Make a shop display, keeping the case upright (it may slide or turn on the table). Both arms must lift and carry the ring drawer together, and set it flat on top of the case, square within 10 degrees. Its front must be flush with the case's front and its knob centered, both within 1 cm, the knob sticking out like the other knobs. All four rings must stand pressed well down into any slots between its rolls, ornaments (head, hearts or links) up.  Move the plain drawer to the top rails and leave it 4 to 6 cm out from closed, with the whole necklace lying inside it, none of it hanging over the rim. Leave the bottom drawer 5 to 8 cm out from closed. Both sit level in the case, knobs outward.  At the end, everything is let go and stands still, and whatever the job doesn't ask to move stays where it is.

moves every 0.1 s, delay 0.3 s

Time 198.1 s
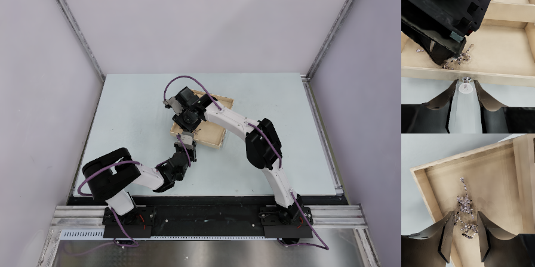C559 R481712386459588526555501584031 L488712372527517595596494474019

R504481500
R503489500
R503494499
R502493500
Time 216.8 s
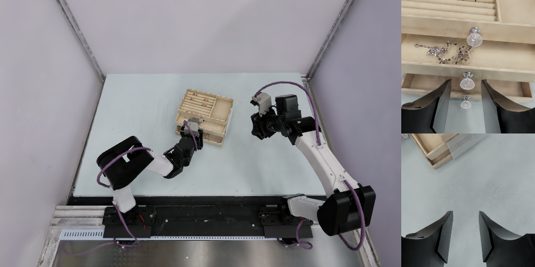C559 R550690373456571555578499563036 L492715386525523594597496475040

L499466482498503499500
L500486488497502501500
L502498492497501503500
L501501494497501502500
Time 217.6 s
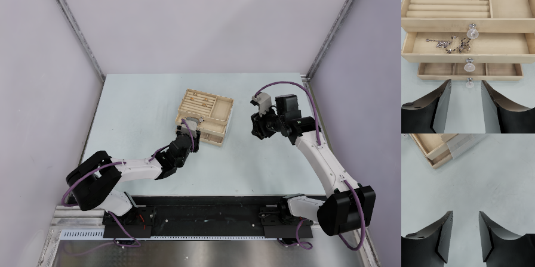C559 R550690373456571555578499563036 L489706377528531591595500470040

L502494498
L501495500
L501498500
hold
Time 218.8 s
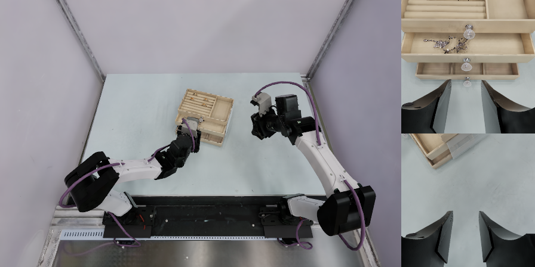C559 R550690373456571555578499563036 L490705377529531590595499469040

hold
hold
hold
hold
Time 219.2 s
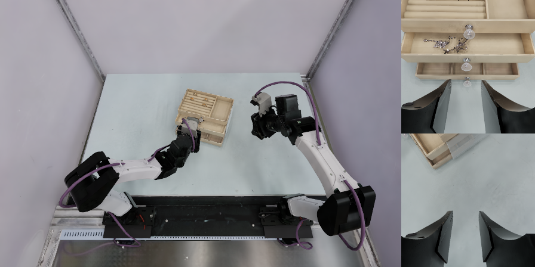C559 R550690373456571555578499563036 L490705377529531590595499469040

hold
hold
hold
hold
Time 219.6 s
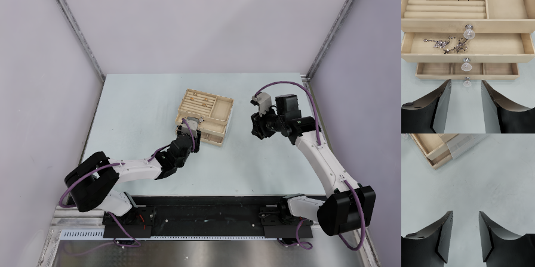C559 R550690373456571555578499563036 L490705377529531590595499469040

done
